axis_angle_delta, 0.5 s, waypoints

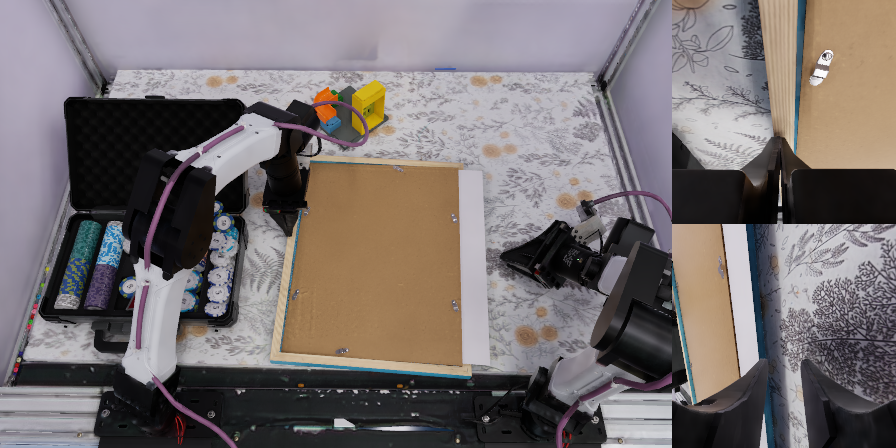R 276 -297 35, 66 54 -52, -11 -61 -78, 27. L 340 111 33, -2 -5 -100, -10 -99 5, 0. Camera -186 -5 929, 51 3 -86, 2 -100 -2

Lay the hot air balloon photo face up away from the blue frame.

right position: 1.1 1.1 -0.1; rotation: 0.26 -0.91 0.33 3.6; gripper: 2.8
left position: 0.0 0.1 -0.7; rotation: 0.96 0.29 0.05 1.0
